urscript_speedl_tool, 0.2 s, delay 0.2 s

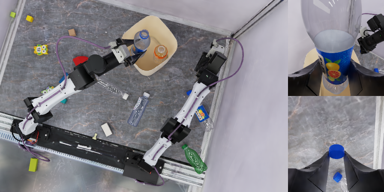R 285 1276 227, 15 85 50, 93 5 -36, 29. L -14 993 254, 87 -2 50, 50 5 -86, 45. Camera 1382, 0 100 6, 100 0 0

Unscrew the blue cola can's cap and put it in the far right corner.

speedl(in_tool([-0.019, 0.003, 0.103, -0.07, -0.01, 0.08]), a=5) # right
rq_move(255) # right
speedl(in_tool([-0.110, 0.002, 0.016, 0.00, -0.05, 0.00]), a=5) # left
rq_move(255) # left
